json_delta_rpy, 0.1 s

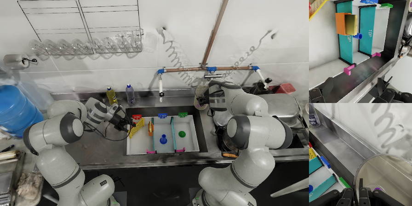R 633 -340 174, 58 41 -70, 67 -73 13, 8. L 460 145 92, -24 -74 -63, 5 -65 75, 86. Camera -122 16 1250, 56 -3 -83, -5 -100 0

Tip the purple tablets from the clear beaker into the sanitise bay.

{"right": {"position": {"x": -8.2, "y": 7.5, "z": 3.2}, "rotation": {"roll": -0.9, "pitch": 0.3, "yaw": 0.2}, "grip": 0.00}, "left": {"position": {"x": 1.1, "y": 3.1, "z": 0.0}, "rotation": {"roll": -0.6, "pitch": 1.3, "yaw": 1.7}}}
